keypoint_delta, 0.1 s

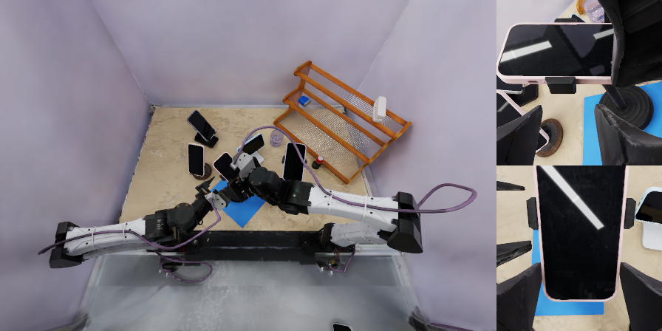R -25 642 296, -63 47 62, 67 -7 74, 75. L -101 650 281, 56 13 82, 68 48 -54, 51. Camera 855, 0 88 48, 100 -1 0

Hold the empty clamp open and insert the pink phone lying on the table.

R498501495518497515458507459 L495491493505497497497496502
